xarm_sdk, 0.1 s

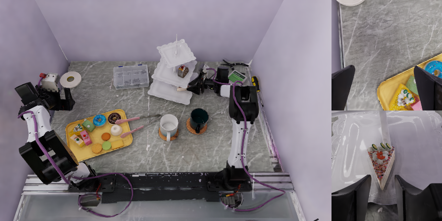R 519 -161 47, 32 93 -20, 94 -34 -5, 39. L 342 454 160, 80 -9 -59, -11 -99 1, 90. Camera -183 4 944, 52 -3 -86, -1 -100 2
right.set_servo_cartesian([518.7, -161.5, 47.1, -165.3, -78.1, 56.0])
right.set_gripper_position(364)
left.set_servo_cartesian([341.7, 454.3, 160.1, 179.1, -54.1, -5.5])
left.set_gripper_position(843)

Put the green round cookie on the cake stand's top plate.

right.set_servo_cartesian([496.5, -189.5, 65.9, -169.5, -78.3, 61.5])
right.set_gripper_position(373)
left.set_servo_cartesian([341.8, 454.2, 160.0, 179.1, -54.1, -5.5])
